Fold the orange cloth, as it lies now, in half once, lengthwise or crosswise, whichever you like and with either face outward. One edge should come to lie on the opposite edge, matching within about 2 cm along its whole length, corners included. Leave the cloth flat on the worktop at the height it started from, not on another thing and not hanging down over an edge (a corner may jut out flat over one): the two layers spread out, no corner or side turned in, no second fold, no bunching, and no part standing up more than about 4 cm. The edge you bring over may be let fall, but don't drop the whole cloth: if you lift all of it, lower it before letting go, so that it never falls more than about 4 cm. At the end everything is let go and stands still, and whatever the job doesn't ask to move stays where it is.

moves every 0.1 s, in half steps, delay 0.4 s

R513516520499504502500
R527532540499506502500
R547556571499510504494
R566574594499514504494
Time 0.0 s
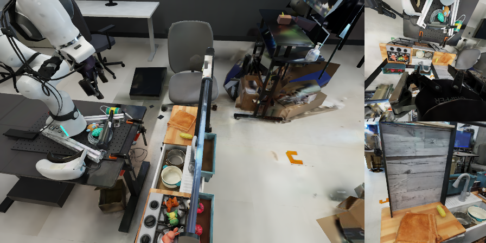C544 R422610406520597514494487599088e300545447

R578592612498518506491
R584602620498520506500
R588610621498522508491
R588614621498522508495
R586618618498522508491
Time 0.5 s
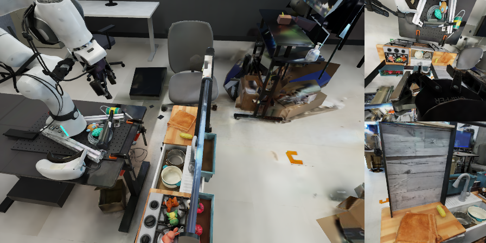C544 R429619418519597512499488599083e305543448

R587622616500522508500
R587626614500524508492
R588628612500524508500
R588632611500524508492
R593632610502522509500
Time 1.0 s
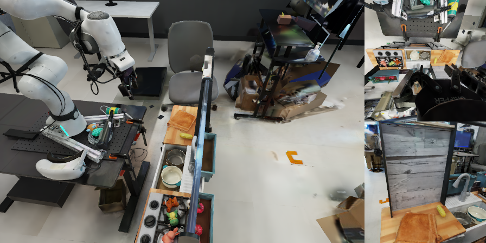C544 R443639440515599508512491599068e322538448

R595636608502522509492
R596642604500522508500
R595648600500522508492
R594654599500522508500
R591658595500522508492
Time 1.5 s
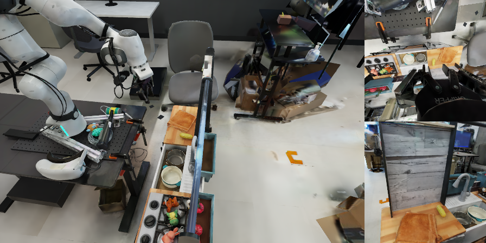C544 R456663461512599505525492596059e349537449

R589662592498522508500
R586664583498522508493
R584666574496522507500
R577658562497520505493
R572648555497518505500
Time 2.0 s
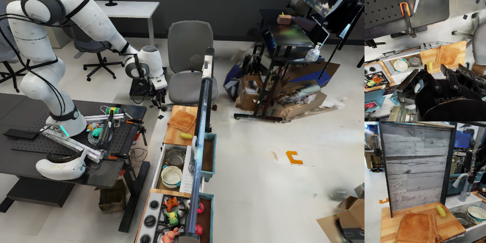C544 R467690478506600503538495593046e381547452

R565632544495516503494
R561618537496514501500
R554598529496512501500
R547582525498510499500
R539554517498508499500
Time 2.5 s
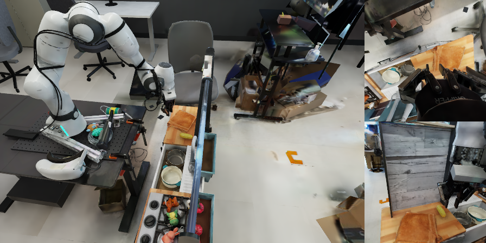C544 R475715490501600502547498588038e401564459

R530530510499506498500
R524512504
R520502503
R516498502
R514498502
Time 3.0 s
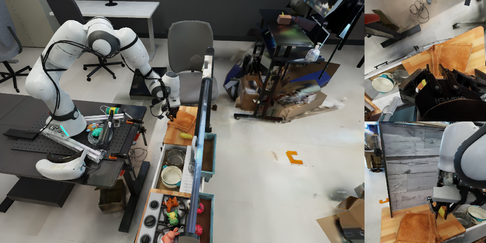C544 R480731494499600501552500585036e410579464

R510500503
R504502501
hold
hold
hold
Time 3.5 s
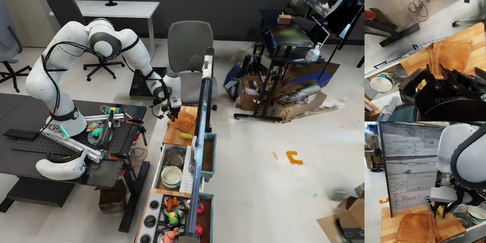C544 R483732494500600501553499585036e411581465

hold
hold
hold
R499524502
R499552504
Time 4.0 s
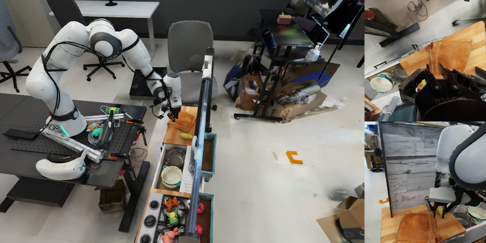C544 R483733494500600500554500584036e412583466

R498574506499498502500
R502590507
R507586506501496498500
R511576505
R511556505
R514538504
R514520504
R512510503
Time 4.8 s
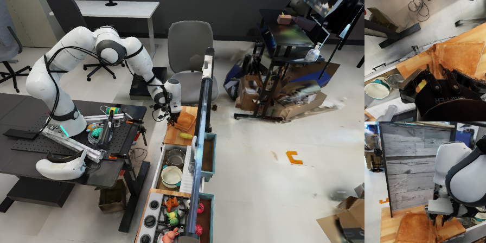C544 R481744495498600500553501584036e414590467

R510504503501496496463
R508502502501496496463
R506502502501496498466
R502504501501496498476
R500504500501496498486
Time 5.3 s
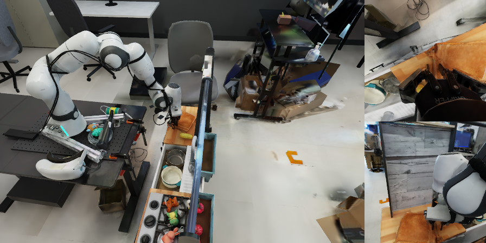C544 R482751495499600500553501584035e416596468

R500504500501496498491
R500502500501498498491
R500502500500500500491
hold
hold
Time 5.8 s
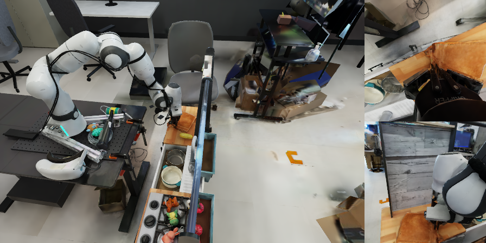C544 R483750495500600500553500585009e416596468

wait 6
R499486502498498501490
R500468506
R503444511495496503490
R507420514493496504490
R506400516492494506490
R506386516490494508490
R504384518490494508490
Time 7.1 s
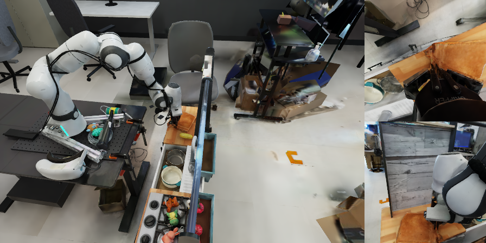C544 R483750496500600500552500586009e416595469

R504388518489494510490
R507398527489496510490
R514408535488496507490
R522432549488496507490
R528454557488496507490
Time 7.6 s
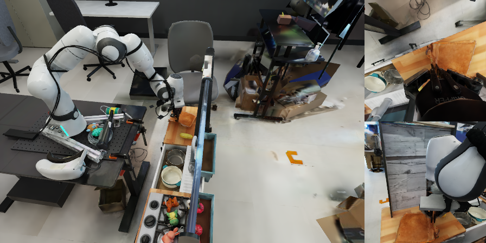C544 R486736501498600496548505588009e412588472

R532482560488498507490
R538508560488498505490
R541534556486498505490
R544548553486498505490
R547554550487498503490
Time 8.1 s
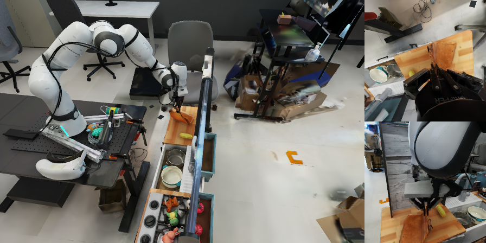C544 R489726510495599491544510589009e410586476

R549554548489498501490
R547548540490500499490
R540550527492500500490
R537544518494502500491
R536530514494502498491
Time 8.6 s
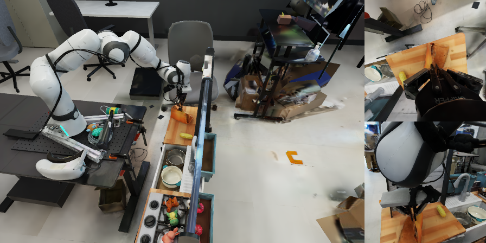C544 R493732522492599486540515590009e411600483

R534510505
R526502497
R522500489
R518498486
R516496486
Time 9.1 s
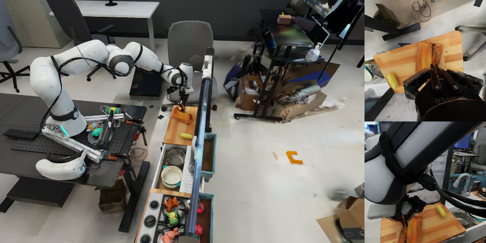C544 R497741529492598484538518591009e411617487

R514496485
R512496485
R510496486
R505496489
R502496494
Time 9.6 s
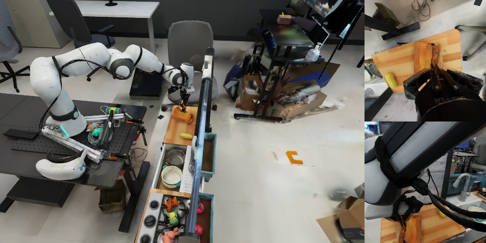C544 R498742530492598484538518591009e411622487

R498496499
R495496503
R495496503
R495496503
R495496503
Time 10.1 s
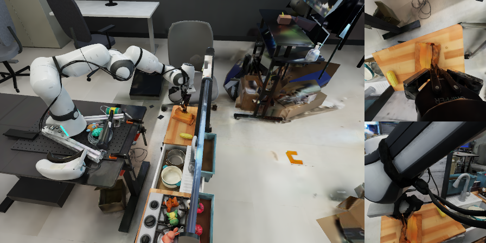C544 R500742528493598482539519590009e411623486

R495496503
R495496503
R497496503
R497496503
R497496503
R498496501
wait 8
R500500500500500500540
R499500502500500500540
R501500504500500500539
R500500506500500500530
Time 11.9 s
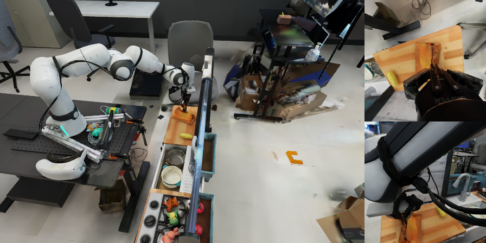C544 R500741529493598483539519590009e411623486

R502488507502500501534
R503476505504500499525
R501450502509500496522
R499430498512500495513
R490408491517498492513
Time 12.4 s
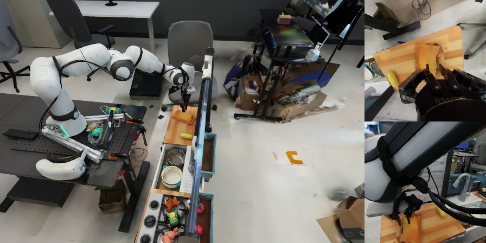C544 R500741529493598483539519590043e411622486

R480396482520498493508
R468398473520498493512
R459404466520498495506
R456420463518498494509
R458436464516496496505
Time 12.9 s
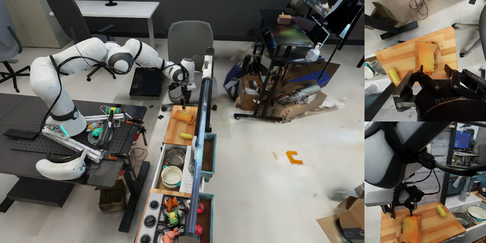C544 R501731529496599488540513591075e412610484

R467460475513496497500
R479480486509498496500
R491494495507498496500
R500500500507498498500
R505502503507498498500
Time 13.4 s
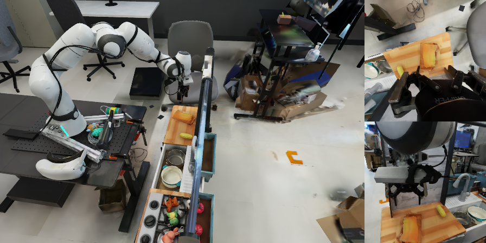C544 R496715524499600497540504591088e409587478

R510502503507498496500
R512500501505498497500
R509500498
R506500500
R504500501
